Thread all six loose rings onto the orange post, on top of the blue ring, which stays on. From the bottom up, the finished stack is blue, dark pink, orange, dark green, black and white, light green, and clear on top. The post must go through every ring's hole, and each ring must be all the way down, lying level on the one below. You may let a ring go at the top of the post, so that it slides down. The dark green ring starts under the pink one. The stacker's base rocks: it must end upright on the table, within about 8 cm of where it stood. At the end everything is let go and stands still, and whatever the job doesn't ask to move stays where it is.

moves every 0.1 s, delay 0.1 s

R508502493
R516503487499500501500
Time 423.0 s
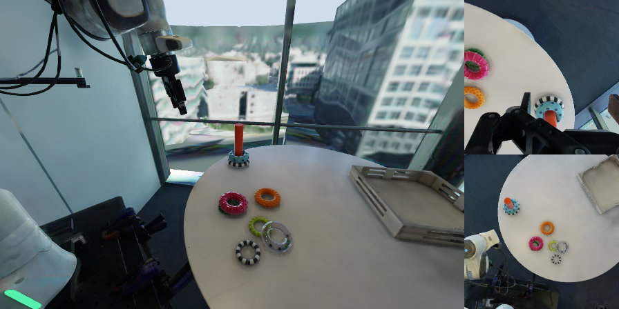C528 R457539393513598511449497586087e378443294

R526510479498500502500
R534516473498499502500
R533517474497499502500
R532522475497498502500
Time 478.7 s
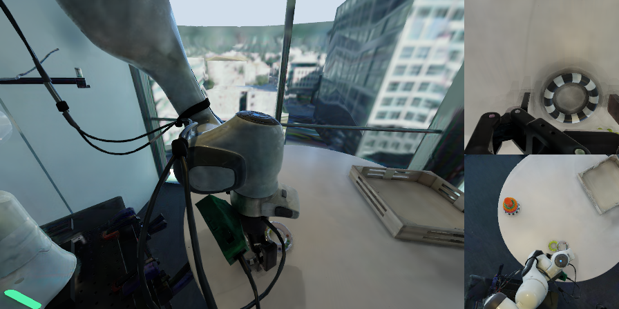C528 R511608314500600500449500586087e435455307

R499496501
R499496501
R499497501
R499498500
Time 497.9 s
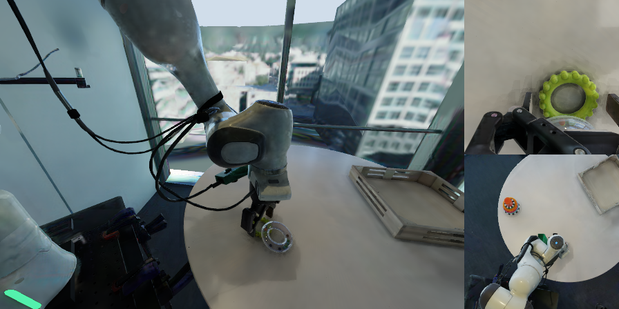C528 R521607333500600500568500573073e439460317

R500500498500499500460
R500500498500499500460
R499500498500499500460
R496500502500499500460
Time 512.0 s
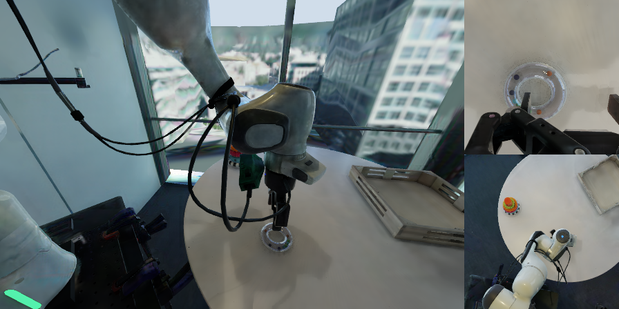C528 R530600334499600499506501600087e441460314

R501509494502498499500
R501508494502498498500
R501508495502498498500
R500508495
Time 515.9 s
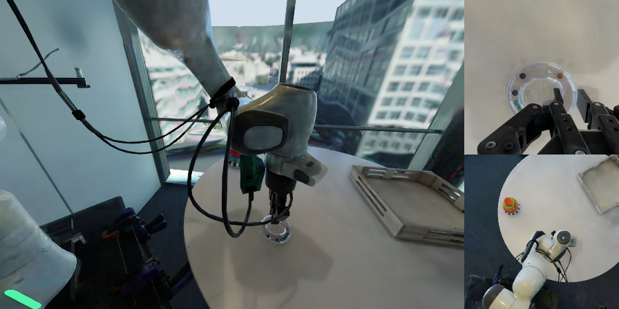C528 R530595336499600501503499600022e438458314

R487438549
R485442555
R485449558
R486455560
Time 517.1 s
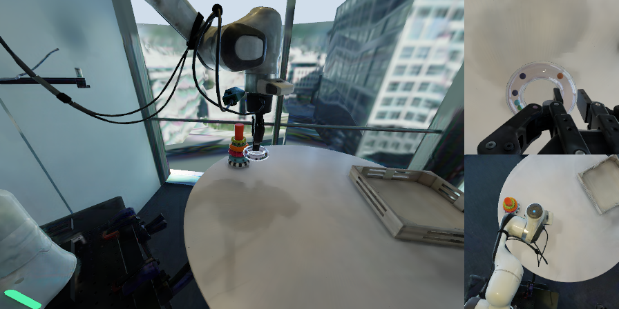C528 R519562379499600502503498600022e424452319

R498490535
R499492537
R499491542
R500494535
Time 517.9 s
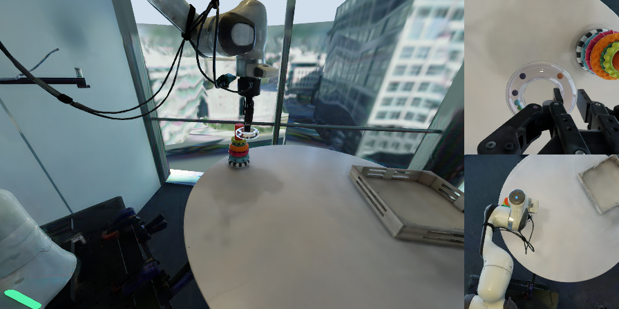C528 R514554401499600502503498600022e425454326

R501497539
R501498541
R500498546
R501500538
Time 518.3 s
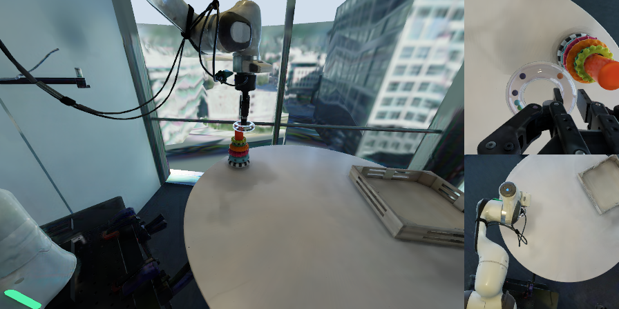C528 R511552412499600501503499600022e426457330

R501501537
R502502534
R503502532
R503503528
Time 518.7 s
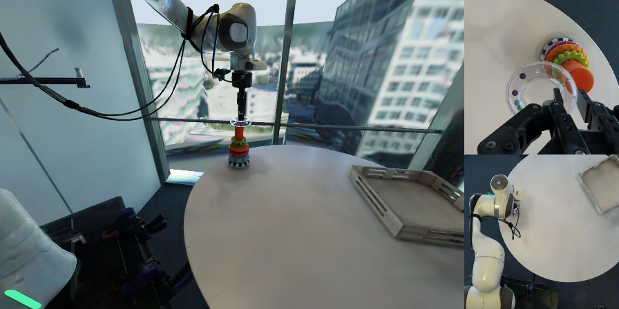C528 R510551422499600501503499600022e428461335

R504504524
R504504521
R504504518
R504504516
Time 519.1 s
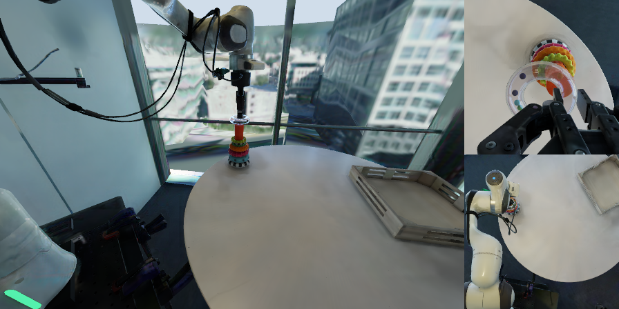C528 R509551427499600501503499600022e429463338

R503504515
R504504512
R503504512
R503504512
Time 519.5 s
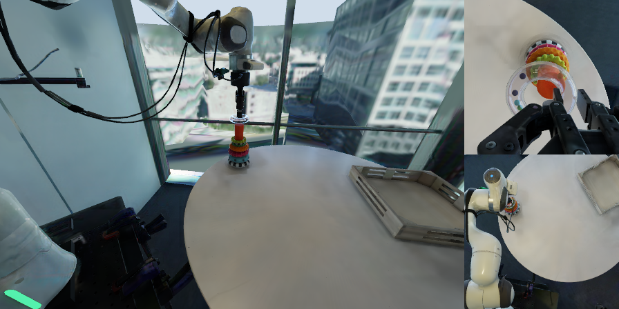C528 R509551430499600501503499600022e430465340

R503504511
R503504509
R504504507
R504503505
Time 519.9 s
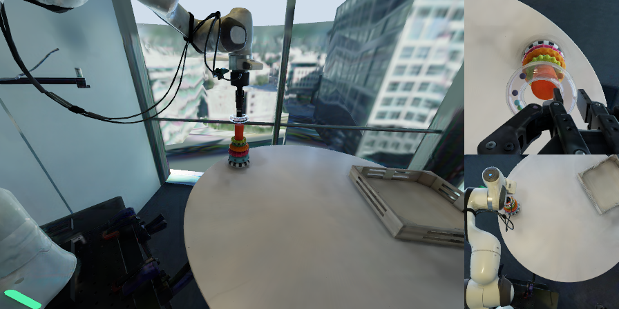C528 R508552432499600501503499600022e431466341

R504503504
R503503504
R502503503
R501501502
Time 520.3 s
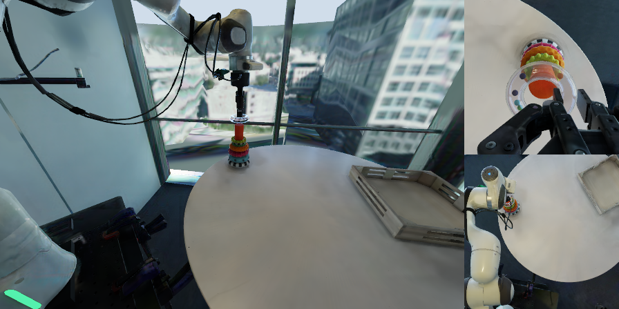C528 R509552433500600500504500600022e431467342

hold
hold
hold
hold
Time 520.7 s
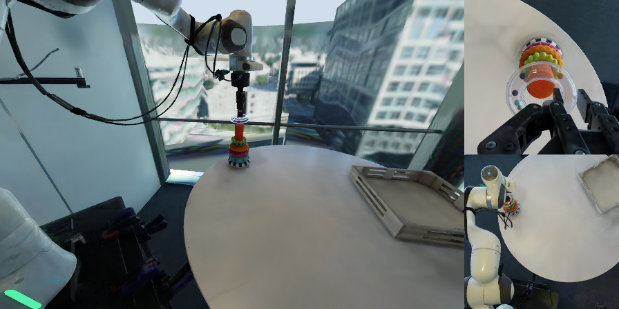C528 R509552433500600500504500600022e432468342

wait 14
R498502499
R496505500
R496507500
R497509500
R499507501
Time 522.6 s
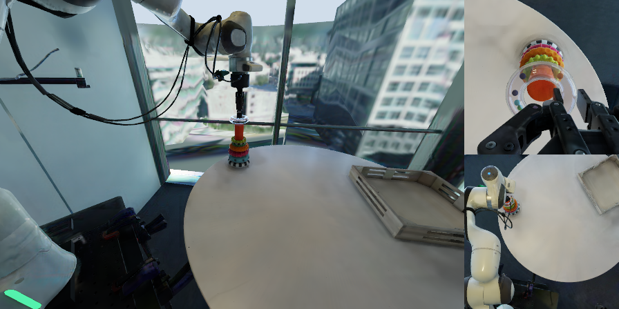C528 R508554433499600499504501600022e432468342

R500508501
R501509502
R502507503
R502507503
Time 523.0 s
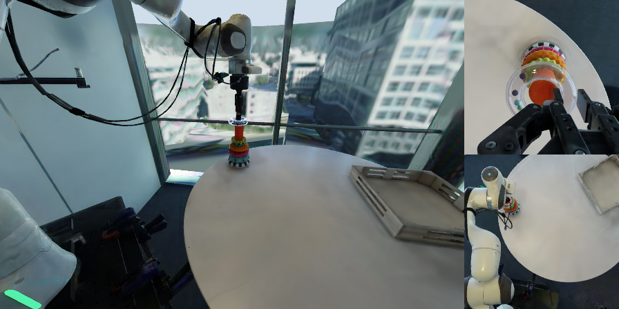C528 R508556432499600499504501600022e432468342

R503506504
R503505504
R503504504
R503503504
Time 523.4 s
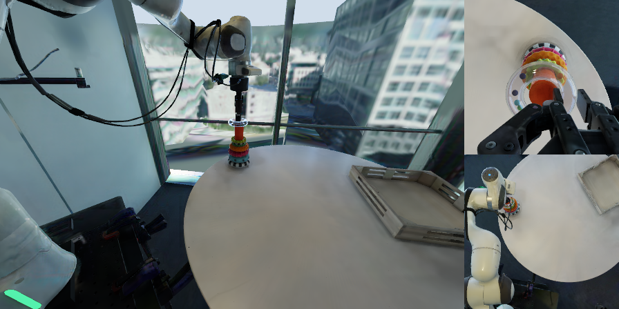C528 R508556432499600499504501600022e432468342

R503503504
R503503504
R502503503
R502502502
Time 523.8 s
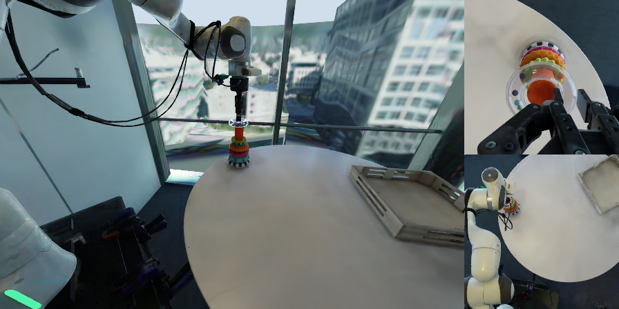C528 R508557433499600500504500600022e432468342

hold
hold
hold
hold
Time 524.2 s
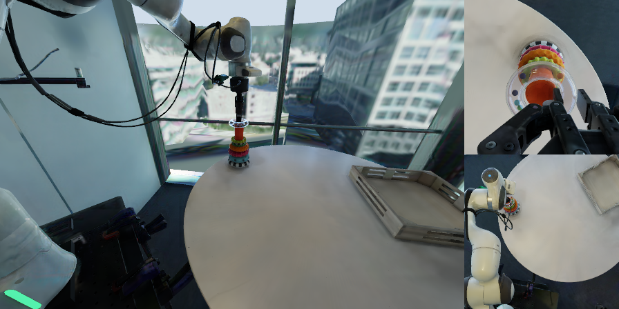C528 R508557433500600500504500600022e432468342

R500500500500500500540
R500500500500500500540
R500494500500500500540
R500488500500500500540
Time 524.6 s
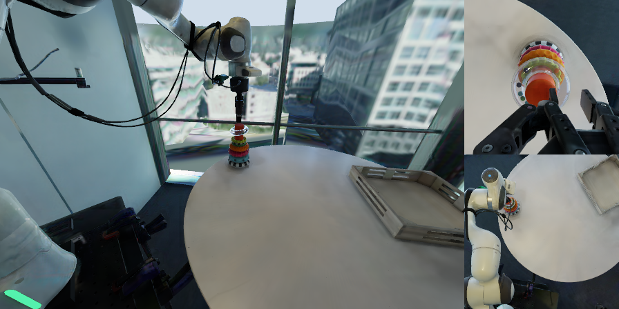C528 R508557433500600500504500600041e431467342

R500470500500500500540
R500452500499500500536
R498451498499500501526
R497458498499500501516
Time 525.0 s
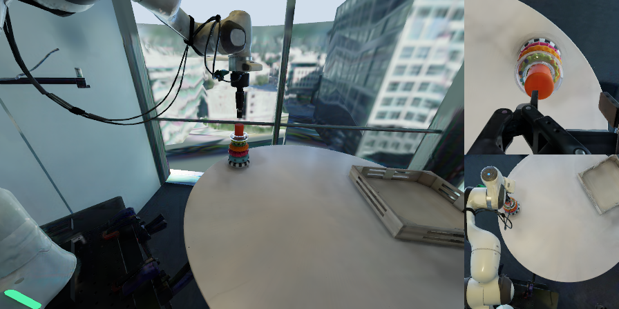C528 R509548434501600501504499600080e431467341

R496475498499500501506
R496489498
R496496498
R496498498
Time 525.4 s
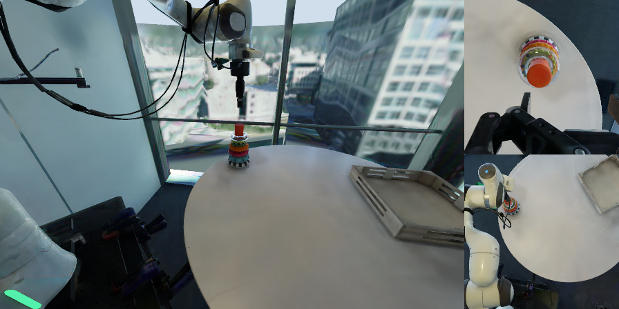C528 R509543434501600502504498600087e430465341

R496498498
R497497499
R499497501
R500498501
